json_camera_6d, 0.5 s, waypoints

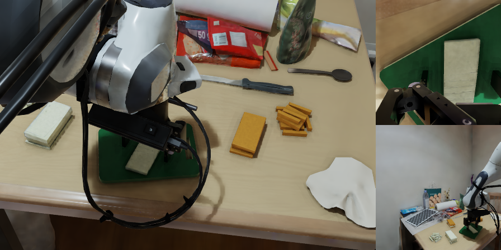R -80 49 908, -7 66 75, -93 -32 19, 82. Camera 743, 8 -65 -75
{"arm": {"position": [-0.080, 0.049, 0.908], "rotation": [-0.364, 0.683, -0.633, -0.929, -0.319, 0.189], "gripper": 0.082}}

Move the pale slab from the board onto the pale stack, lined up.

{"arm": {"position": [-0.080, 0.048, 0.908], "rotation": [-0.355, 0.686, -0.635, -0.932, -0.313, 0.183], "gripper": 0.039}}
